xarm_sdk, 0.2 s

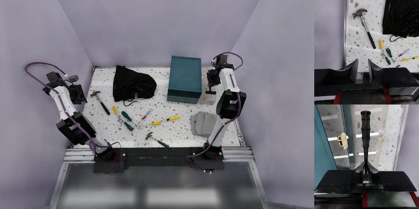R 456 -375 129, 41 -4 -91, -11 -99 -1, 11. L 289 469 195, 43 -3 -90, 19 -97 12, 30. Camera -173 12 964, 49 0 -87, -1 -100 0
right.set_servo_cartesian([456.1, -374.8, 129.2, -179.6, -24.2, -6.3])
right.set_gripper_position(109)
left.set_servo_cartesian([289.0, 469.2, 195.4, 172.4, -24.7, 14.1])
left.set_gripper_position(299)

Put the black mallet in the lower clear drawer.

right.set_servo_cartesian([464.8, -377.7, 93.4, -179.4, -26.6, -8.0])
right.set_gripper_position(0)
left.set_servo_cartesian([289.3, 469.3, 195.3, 172.4, -24.8, 14.1])
